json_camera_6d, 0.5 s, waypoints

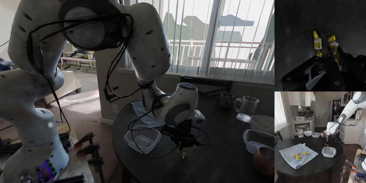R 210 275 723, 7 86 50, -80 -25 54, 13. Camera 570, 1 -92 -39
{"arm": {"position": [0.210, 0.275, 0.723], "rotation": [-0.595, 0.436, -0.676, -0.801, -0.252, 0.543], "gripper": 0.013}}

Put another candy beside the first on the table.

{"arm": {"position": [0.210, 0.275, 0.727], "rotation": [-0.567, 0.455, -0.687, -0.820, -0.234, 0.522], "gripper": 0.000}}
